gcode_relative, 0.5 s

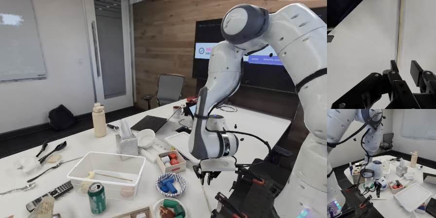R 333 -58 62, -1 0 -100, 71 70 -1, 26. Camera 79 545 657, 63 -70 -35, -74 -68 3

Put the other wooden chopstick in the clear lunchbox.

G91 G1 X-1.1 Y1.7 Z-34.8 A0.0 B0.0 C0.0 S24.9
